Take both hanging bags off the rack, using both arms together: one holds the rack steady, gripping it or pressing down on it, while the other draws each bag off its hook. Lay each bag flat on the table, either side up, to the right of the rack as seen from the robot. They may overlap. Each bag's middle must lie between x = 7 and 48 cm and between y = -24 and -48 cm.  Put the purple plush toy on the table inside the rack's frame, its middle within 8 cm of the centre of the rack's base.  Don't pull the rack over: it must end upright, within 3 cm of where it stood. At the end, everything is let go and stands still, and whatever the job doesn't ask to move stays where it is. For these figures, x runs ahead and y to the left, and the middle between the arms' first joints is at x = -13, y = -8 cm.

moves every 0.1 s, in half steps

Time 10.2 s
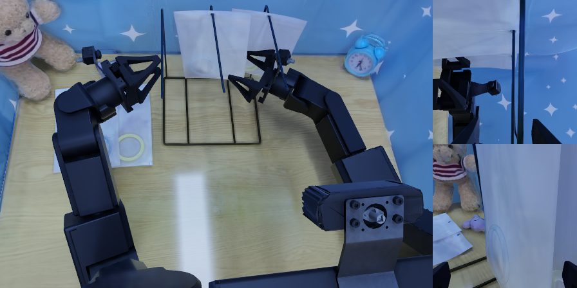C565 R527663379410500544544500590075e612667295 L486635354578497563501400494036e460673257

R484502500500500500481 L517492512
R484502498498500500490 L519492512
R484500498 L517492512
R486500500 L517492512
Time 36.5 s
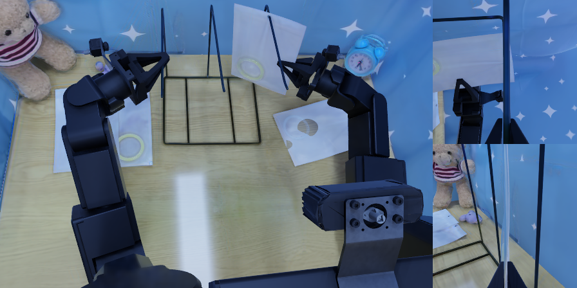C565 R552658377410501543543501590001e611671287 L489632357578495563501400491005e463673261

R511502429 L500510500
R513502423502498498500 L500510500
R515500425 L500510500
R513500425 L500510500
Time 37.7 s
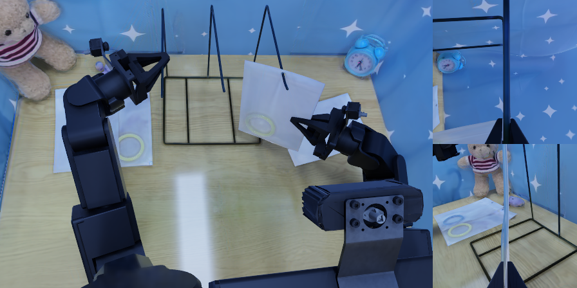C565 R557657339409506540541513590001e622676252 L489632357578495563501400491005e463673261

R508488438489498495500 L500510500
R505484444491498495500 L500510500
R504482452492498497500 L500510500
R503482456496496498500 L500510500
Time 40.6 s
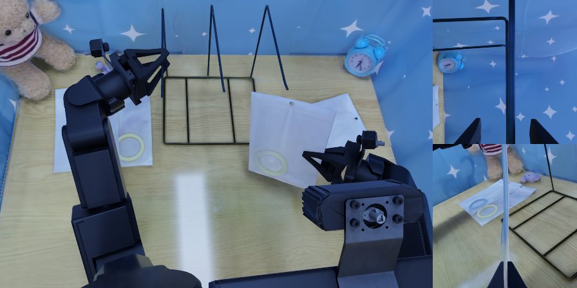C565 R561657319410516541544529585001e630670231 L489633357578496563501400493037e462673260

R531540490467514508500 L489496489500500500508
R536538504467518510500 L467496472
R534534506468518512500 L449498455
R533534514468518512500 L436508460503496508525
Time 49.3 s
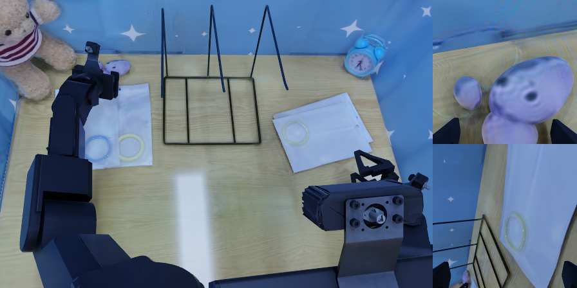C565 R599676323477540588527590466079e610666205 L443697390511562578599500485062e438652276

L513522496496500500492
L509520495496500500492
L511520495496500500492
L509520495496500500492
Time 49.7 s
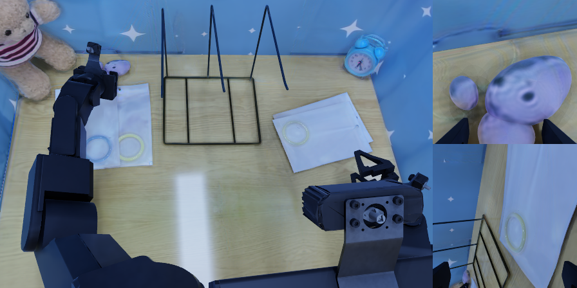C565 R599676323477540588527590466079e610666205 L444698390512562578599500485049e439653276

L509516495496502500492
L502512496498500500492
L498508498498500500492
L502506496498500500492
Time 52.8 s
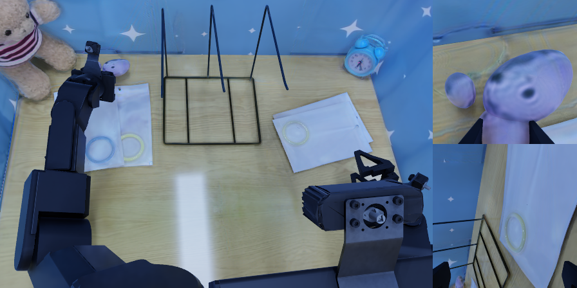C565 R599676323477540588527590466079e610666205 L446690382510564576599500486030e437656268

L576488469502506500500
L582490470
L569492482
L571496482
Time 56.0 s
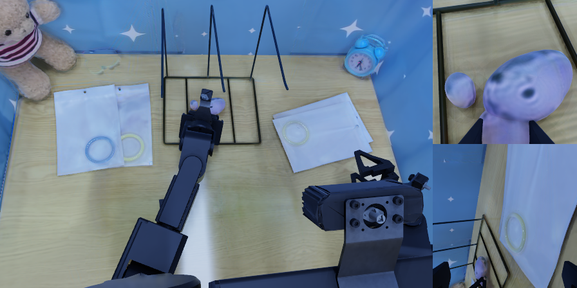C565 R599676323477540588527590466079e610666205 L511698362511563577599500486030e473677255

L514514498
L514510498
L514510498
L514510498
L514510498
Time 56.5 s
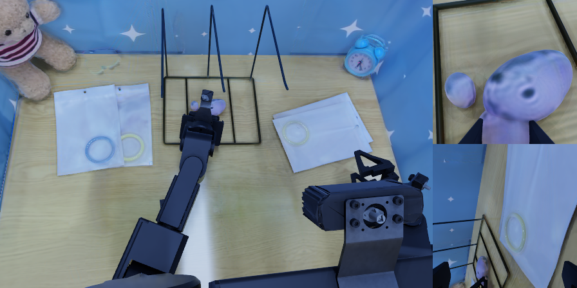C565 R599676323477540588527590466079e610666205 L512699361511563577599500485030e473677255

L510508499
L506504499
hold
hold
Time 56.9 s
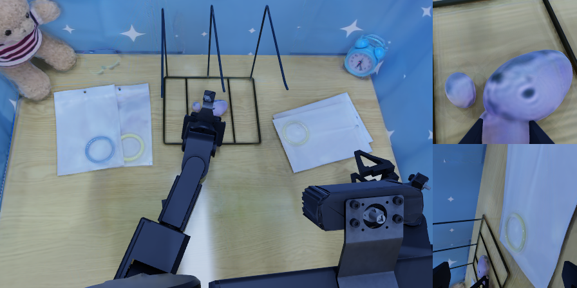C565 R599676323477540588527590466079e610666205 L513699361512564576599500485030e474677255

hold
hold
hold
L500500500502500500530
L500500500502500500530
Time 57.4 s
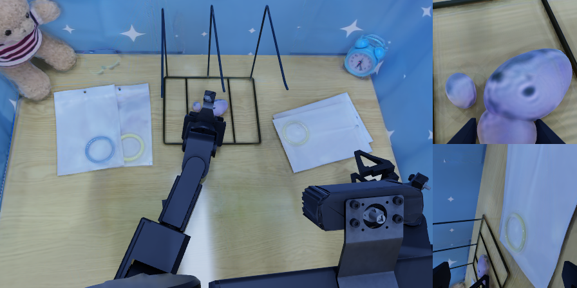C565 R599676323477540588527590466079e610666205 L513699361512563577599500485048e474677255

L500502498500500500519
hold
hold
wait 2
L497486490
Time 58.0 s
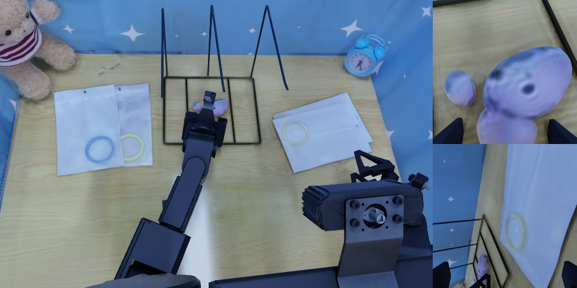C565 R599676323477540588527590466079e610666205 L513700361511564576599500485059e474677254

L496474481
L490448465
L486426454506498499500
L468432446508492499500
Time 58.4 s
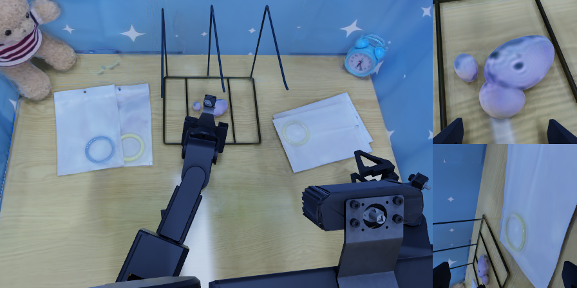C565 R599676323477540588527590466079e610666205 L512692353511564576599499486059e473678248

L458448445510490499500
L454460444508488501500
L446462445508486501500
L453462452508486499500
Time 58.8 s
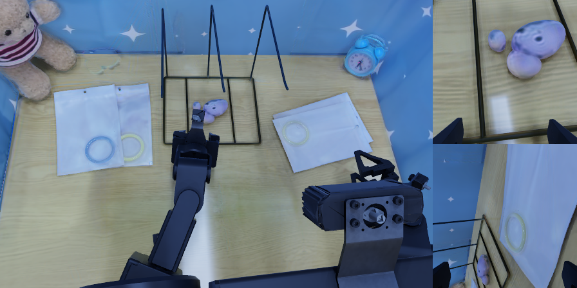C565 R599676323477540588527590466079e610666205 L505687341504562578600499495059e471678237

L459468459506488501500
L468470468506492501500
L469474476506492503500
L470478480506494501500
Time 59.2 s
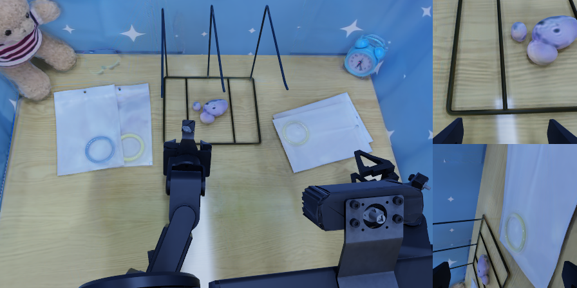C565 R599676323477540588527590466079e610666205 L501685335500561579600500501059e470677229

L476480483504496500500
L478482485504496502500
L481482490504496500500
L481484490
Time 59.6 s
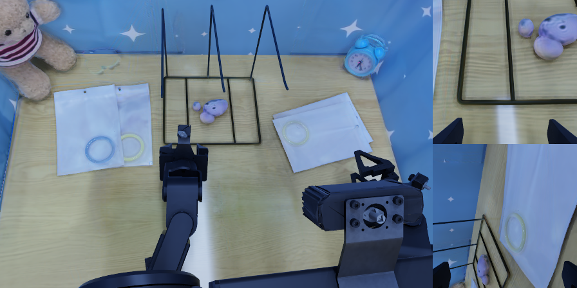C565 R599676323477540588527590466079e610666205 L499684332498560580600499503059e469677226

L479482489504496500500
L479482489506496501500
L485486492
L486488496
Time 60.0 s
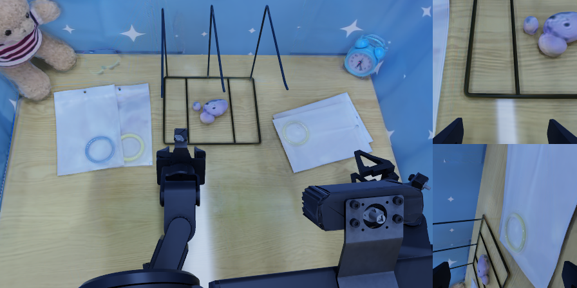C565 R599676323477540588527590466079e610666205 L497683330497560580600499504059e469676224

L488488501
L488488503
L488488501
L488488501
L492490501
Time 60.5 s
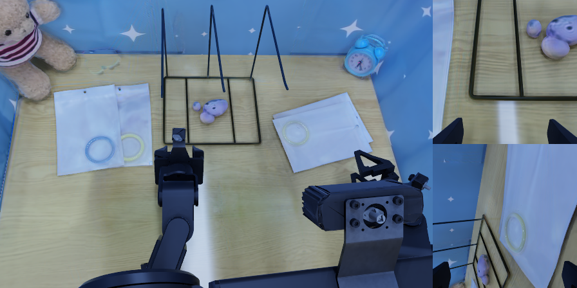C565 R599676323477540588527590466079e610666205 L496682330497559581600499505059e468676224

L496496501
hold
hold
hold
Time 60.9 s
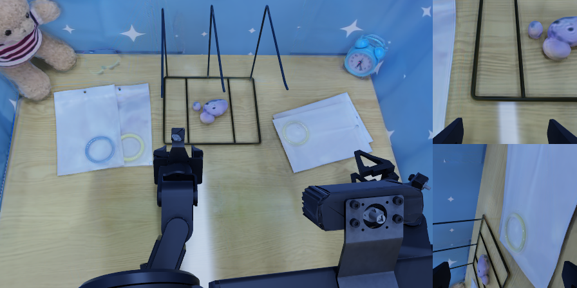C565 R599676323477540588527590466079e610666205 L496682330496559581600500505059e468676224

hold
hold
hold
hold
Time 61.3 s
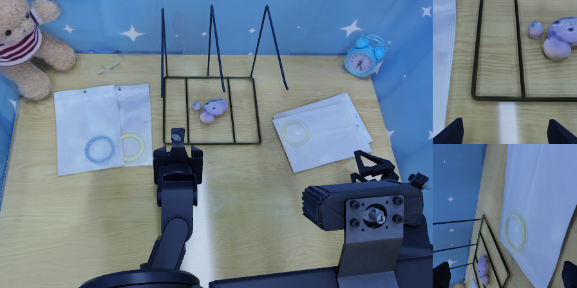C565 R599676323477540588527590466079e610666205 L496682330496559581600500505059e468676224

hold
hold
hold
hold
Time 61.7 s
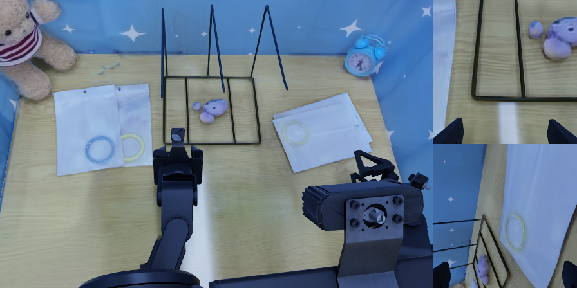C565 R599676323477540588527590466079e610666205 L496682330496559581600500505059e468676224

done
